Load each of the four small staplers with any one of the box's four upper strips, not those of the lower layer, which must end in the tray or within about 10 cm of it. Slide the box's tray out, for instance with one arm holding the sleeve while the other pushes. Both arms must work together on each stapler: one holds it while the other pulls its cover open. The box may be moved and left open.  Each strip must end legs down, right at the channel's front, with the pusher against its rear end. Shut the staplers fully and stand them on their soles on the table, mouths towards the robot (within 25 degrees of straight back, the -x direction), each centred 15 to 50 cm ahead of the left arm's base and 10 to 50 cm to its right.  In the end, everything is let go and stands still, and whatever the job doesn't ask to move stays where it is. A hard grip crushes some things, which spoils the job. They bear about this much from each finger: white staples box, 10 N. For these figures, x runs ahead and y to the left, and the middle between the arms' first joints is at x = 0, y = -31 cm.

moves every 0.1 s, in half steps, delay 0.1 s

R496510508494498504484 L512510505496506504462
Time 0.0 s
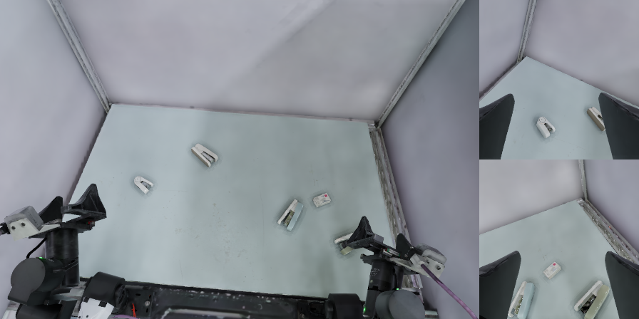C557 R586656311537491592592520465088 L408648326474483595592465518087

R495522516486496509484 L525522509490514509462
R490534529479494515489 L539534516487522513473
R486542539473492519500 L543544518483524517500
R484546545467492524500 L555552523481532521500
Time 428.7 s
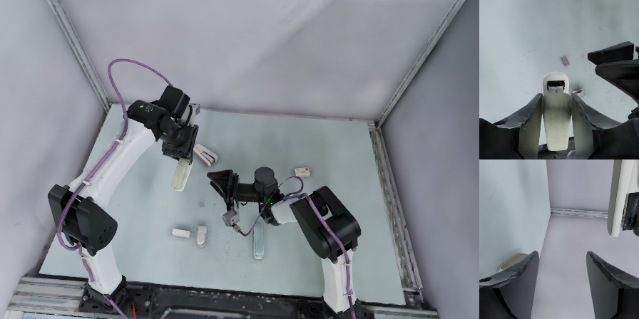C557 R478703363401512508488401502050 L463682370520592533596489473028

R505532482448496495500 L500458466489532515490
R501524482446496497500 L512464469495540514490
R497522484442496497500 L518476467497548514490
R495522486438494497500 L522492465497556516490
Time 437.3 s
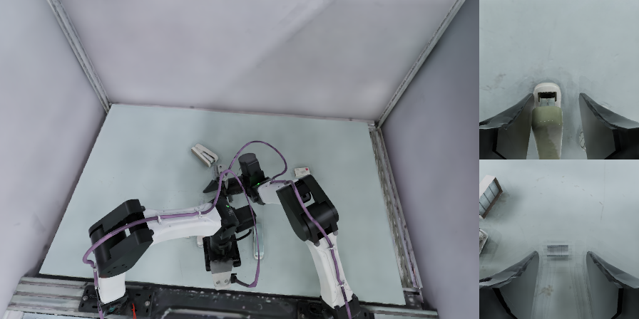C557 R473726359403520483482498598050 L490730311500596473402495481046

R484510493502496502500 L507452516508500498500
R486508493 L513448517510500493500
R486506493 L515448519510500491500
R486502495 L513450519510500491500
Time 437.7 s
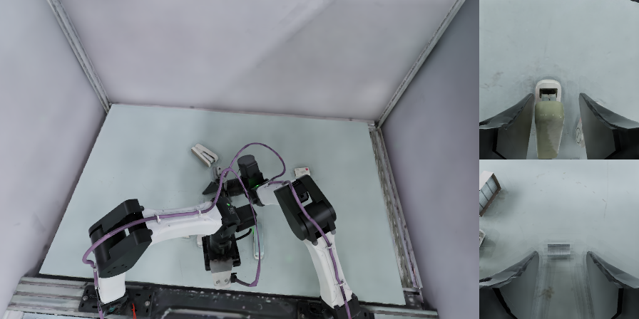C557 R472729358404520483482499598050 L489728311498596472402493481046

R486498495 L513454519510500491500
R486496495 L517454521511500489500
R486496495 L519454521511500489500
R486494495 L521450523513500487500
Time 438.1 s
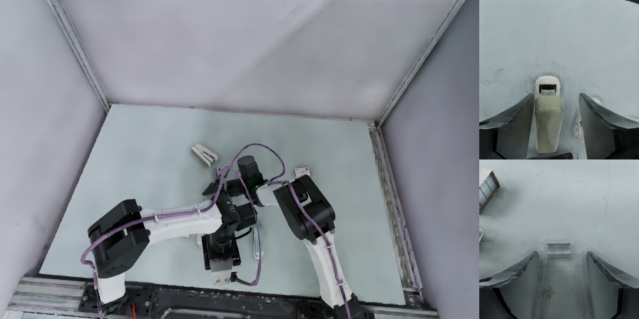C557 R472729358404520483482499598050 L489726311498596472402492481046

R486496495 L523450525513500487500
R488494495 L519454523513500487500
R492494498 L517460523511500489500
R496494504 L515464521511500489500
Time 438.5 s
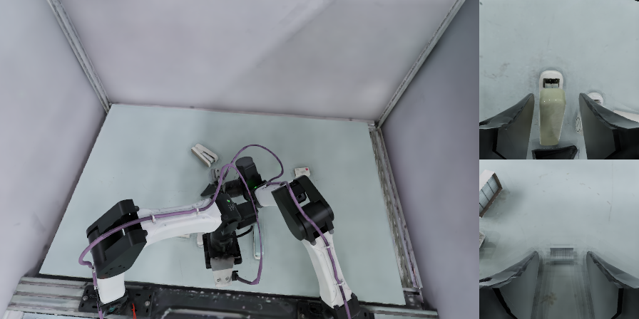C557 R470730357404520481481498598050 L490724311499596472402493481046

R498494506 L515466521511500489500
R498494506 L515468521511500489500
R500496504 L515468521511500489500
R500496504 L515470519511500489500
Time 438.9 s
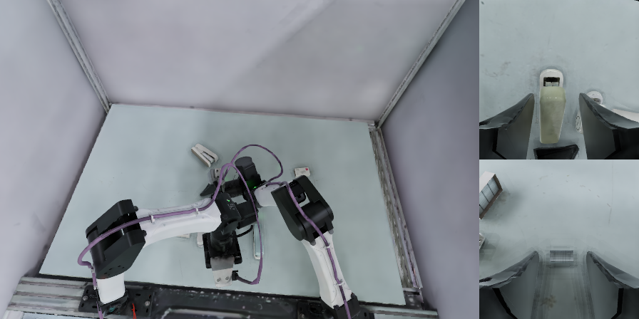C557 R470729357404519481480497598050 L490723312500596473402494481046

L511480517510500493500
L503492512
L500504506
L498506504
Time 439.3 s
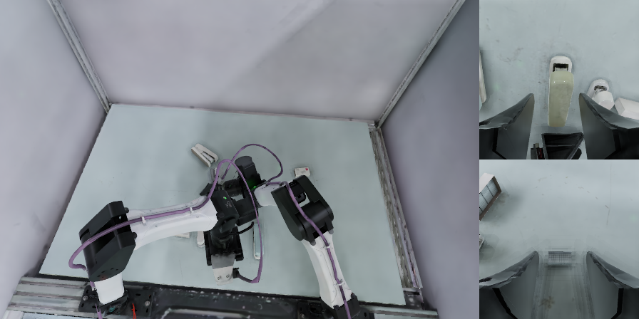C557 R470729357404519481480497598050 L492719314504597477402499481046

L500506502
L500506500
L500506500
L500506500
L500506500
L500506500
L500506500
L500506500
L480486503498486508481
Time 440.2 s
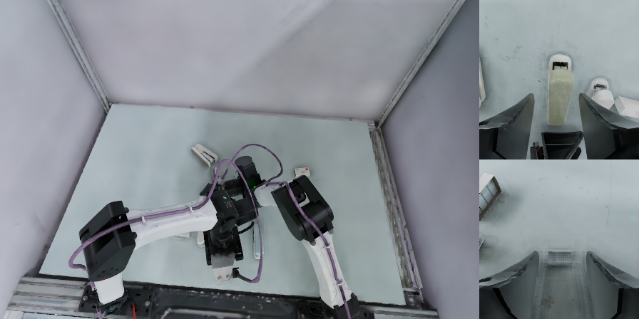C557 R470729357404519481480497598050 L492719314503597478402499481046

L458464506501472516481
L445448515503458518486
L439434521507450518500
L437428523511446513500
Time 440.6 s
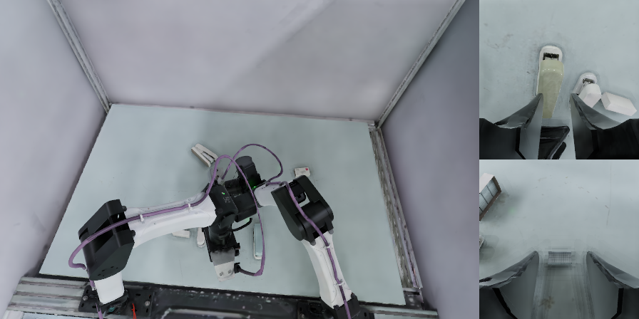C557 R470729357404519481480497598050 L488716316501598478405494468027

L437424523513446511500
L437426519513444511500
L435432520513444511500
L437438517511444511500
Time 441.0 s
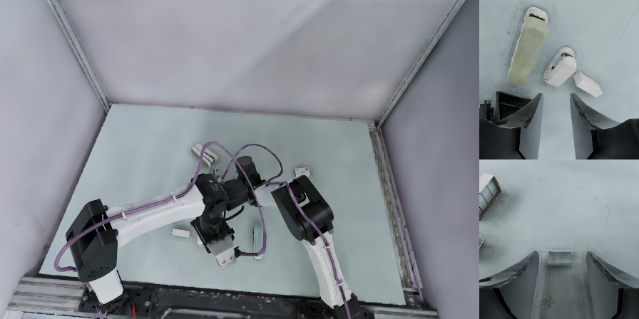C557 R470729357404519481480497598050 L480708321501599484417491444027

L437440517513444511500
L441442519513444511500
L443444519513444509500
L447446521513444509500
